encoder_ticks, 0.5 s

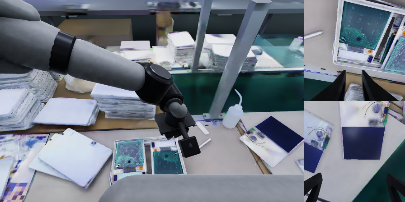R joints -27 101 -25 -94 -6 -45 -69, 393 -500 234, -1 0 -100, 87 50 -1, 89. L joints -88 36 -98 -123 -14 8 -62, 323 -5 173, 1 1 -100, -30 95 0, 22. Torso joints 607. Base. Camera 63 60 600, 70 0 -71, 0 -100 0
1739,3194,1761,983,1983,1536,1262,89,1049,2460,938,652,1889,2142,1343,22,607,0,0,2048

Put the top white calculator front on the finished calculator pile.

1739,3194,1761,983,1983,1536,1262,89,1087,2372,930,702,1845,2117,1346,22,607,0,0,2048
